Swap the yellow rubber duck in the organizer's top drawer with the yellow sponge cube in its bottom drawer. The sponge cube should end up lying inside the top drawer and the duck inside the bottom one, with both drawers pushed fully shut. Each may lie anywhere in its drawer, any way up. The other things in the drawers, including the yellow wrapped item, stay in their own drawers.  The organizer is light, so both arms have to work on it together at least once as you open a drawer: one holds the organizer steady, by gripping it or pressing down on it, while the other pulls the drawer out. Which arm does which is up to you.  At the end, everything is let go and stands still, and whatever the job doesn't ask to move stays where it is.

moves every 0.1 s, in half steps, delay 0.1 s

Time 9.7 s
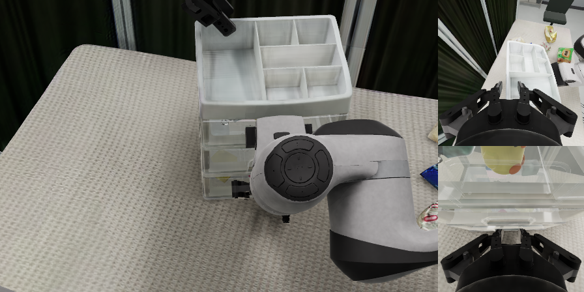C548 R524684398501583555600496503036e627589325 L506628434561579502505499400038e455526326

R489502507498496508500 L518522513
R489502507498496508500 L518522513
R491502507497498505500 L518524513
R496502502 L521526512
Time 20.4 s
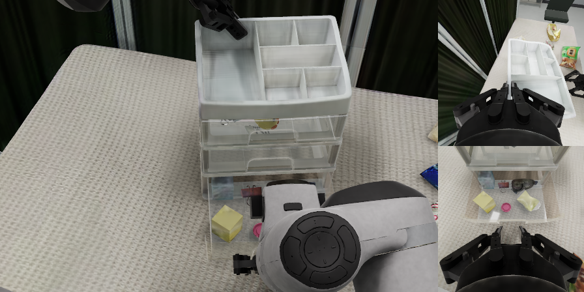C548 R522681363496589545600499509038e634582315 L510633435561579503504500400005e458527330

R507406492488446488500
R509412493489444487500e514434436
R507420492488442486500e506436446
R498448508489442484500
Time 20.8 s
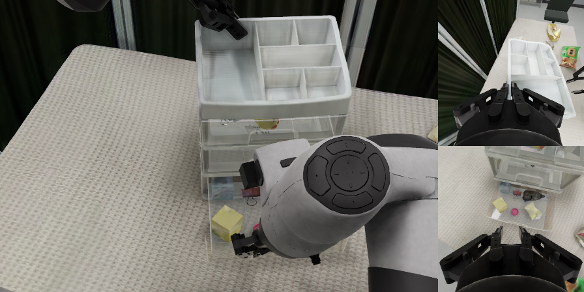C548 R520667363488593535594499534038e637578309 L510633435561579503504500400005e458527330

R491474527489442484500
R482506547489442484500
R472524560489442484500
R465534563489444487509
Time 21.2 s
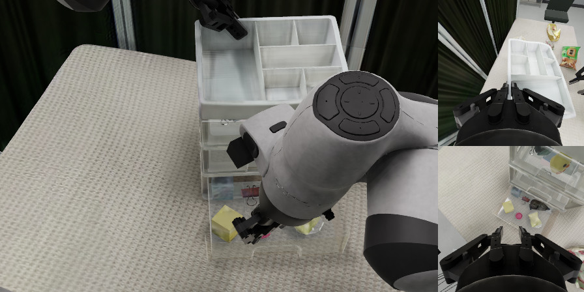C548 R517663368485596525581498558038e635576311 L510633435561579503504500400005e458527330

R466538559489450487509
R471534550490456489506
R483526534495470493500
R489522526494474494500
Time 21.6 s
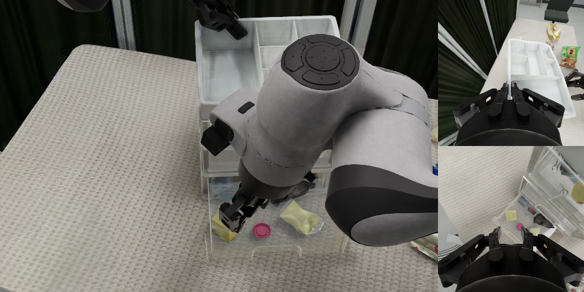C548 R512667376485597517567497574047e629577320 L510633435561579503504500400005e458527330

R494522522494476494500
R496522519494478494500
R496520519496480495500
R495520516496480495500
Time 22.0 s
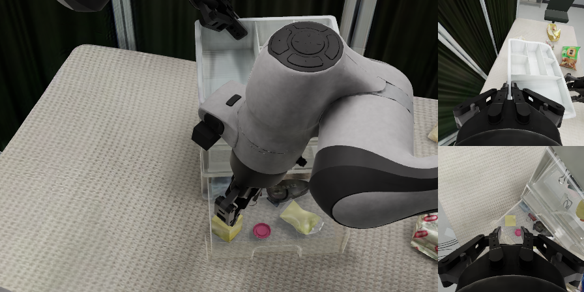C548 R510668379485598514561498579047e626578323 L510633435561579503504500400005e458527330

R496520514496482495500
R496520514494482494500
R499520513494484494500
R502518508496486495500
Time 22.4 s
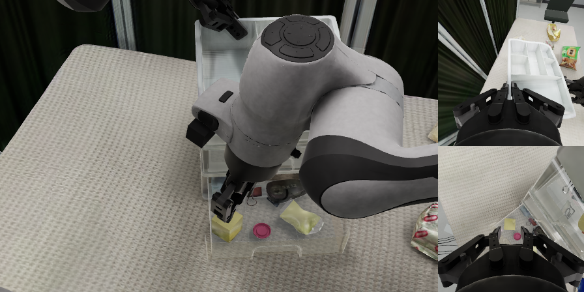C548 R508669381484598512556499583047e624579326 L510633435561579503504500400005e458527330

R507516504496490495500
R510514499496492495500
R513512498499494495500
R513512498499494495500
